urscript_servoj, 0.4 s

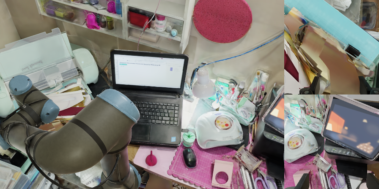R joints -73 -55 -112 -77 84 16, 377 -339 422, 47 0 -88, -2 -100 -1, 87. L joints -23 -91 -122 -49 88 166, 315 653 144, 7 10 -99, -98 17 -5, 63. Camera -229 50 1174, 62 16 -77, 24 -97 0
servoj([-1.2738, -0.9571, -1.9593, -1.3456, 1.4596, 0.2818]) # right
rq_move(1) # right
servoj([-0.4084, -1.5799, -2.1365, -0.8546, 1.5433, 2.8917]) # left
rq_move(73) # left

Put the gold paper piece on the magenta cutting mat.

servoj([-0.4334, -1.5080, -2.1667, -0.8948, 1.5490, 2.8594]) # left
rq_move(188) # left
